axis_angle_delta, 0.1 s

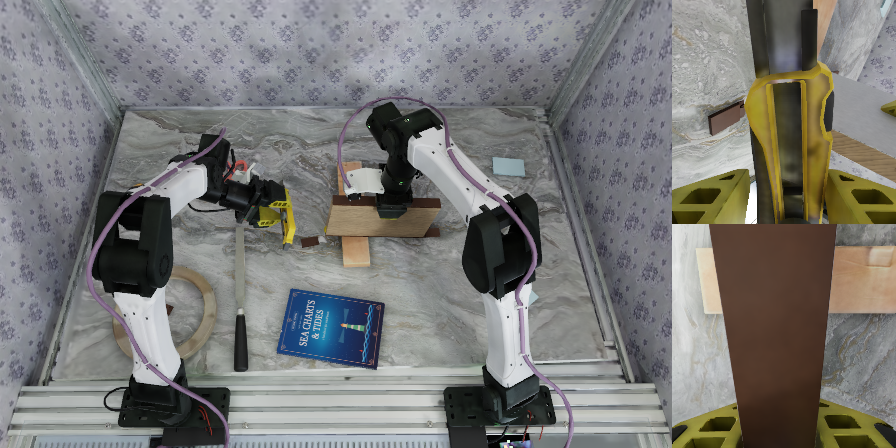R 374 -102 127, -1 13 -99, 100 5 0, 22. L 383 114 99, 1 -84 -54, 29 -52 81, 35. Camera -144 3 971, 49 0 -87, 0 -100 0

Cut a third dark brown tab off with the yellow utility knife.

right position: 0.0 0.0 0.0; gripper: 0.0
left position: 2.6 3.2 -0.5; rotation: 0.94 -0.32 0.08 10.9; gripper: 0.0
